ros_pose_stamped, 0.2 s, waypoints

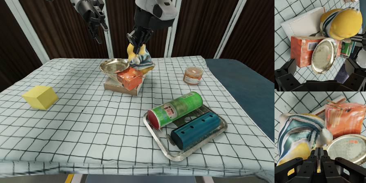R 555 35 183, 25 28 -93, -74 67 0, 1. L 656 207 212, -44 -54 -72, -40 -60 69, 85. Camera 86 -2 340, 77 6 -64, 7 -100 -2
right_pose: {position: {x: 0.5551, y: 0.0352, z: 0.1826}, orientation: {x: -0.398, y: 0.897, z: 0.078, w: 0.175}}
right_gripper: {position: 0.0012}
left_pose: {position: {x: 0.6556, y: 0.2071, z: 0.2119}, orientation: {x: 0.884, y: -0.280, z: -0.137, w: 0.348}}
left_gripper: {position: 0.0849}

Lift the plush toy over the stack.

right_pose: {position: {x: 0.5533, y: 0.0316, z: 0.1829}, orientation: {x: -0.397, y: 0.898, z: 0.076, w: 0.174}}
right_gripper: {position: 0.0000}
left_pose: {position: {x: 0.6555, y: 0.2072, z: 0.2118}, orientation: {x: 0.884, y: -0.281, z: -0.138, w: 0.348}}
left_gripper: {position: 0.0850}
